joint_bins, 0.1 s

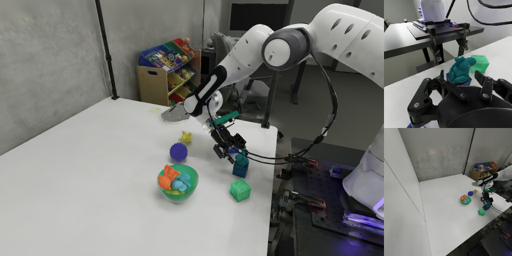R joints -21 69 -3 -76 11 77 8, 391 -117 74, -78 50 -38, 55 83 -4, 83. Camera 355 572 641, 29 -79 -53, -94 -35 0

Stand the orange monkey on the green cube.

128 121 128 123 132 135 131 241
